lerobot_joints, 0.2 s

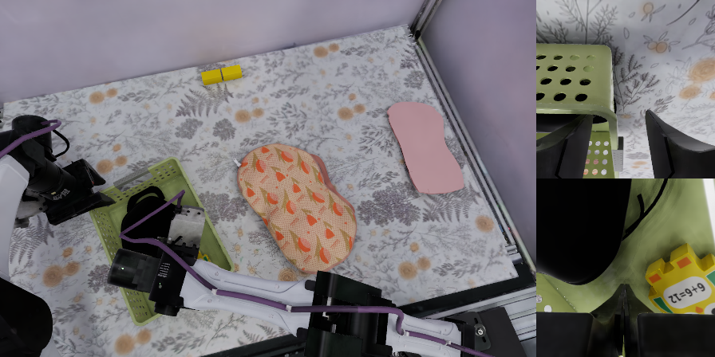R joints 63 142 119 -49 20 84, 266 176 20, 43 11 -90, -34 -90 -28, 0. L joints 3 131 114 -74 1 -104, 451 291 71, -1 -1 -100, 96 29 -2, 47. Camera 149 -3 772, 33 -8 -94, -24 -97 0
{"right_j1.pos": 63.4, "right_j2.pos": 142.0, "right_j3.pos": 119.5, "right_j4.pos": -49.5, "right_j5.pos": 19.8, "right_j6.pos": 84.1, "right_grip.pos": 0, "left_j1.pos": 2.6, "left_j2.pos": 131.1, "left_j3.pos": 113.6, "left_j4.pos": -73.7, "left_j5.pos": 0.6, "left_j6.pos": -104.5, "left_grip.pos": 54}

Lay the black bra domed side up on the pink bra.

{"right_j1.pos": 63.4, "right_j2.pos": 142.0, "right_j3.pos": 119.5, "right_j4.pos": -49.5, "right_j5.pos": 19.8, "right_j6.pos": 84.1, "right_grip.pos": 0, "left_j1.pos": 2.6, "left_j2.pos": 131.1, "left_j3.pos": 113.6, "left_j4.pos": -73.7, "left_j5.pos": 0.6, "left_j6.pos": -104.5, "left_grip.pos": 49}
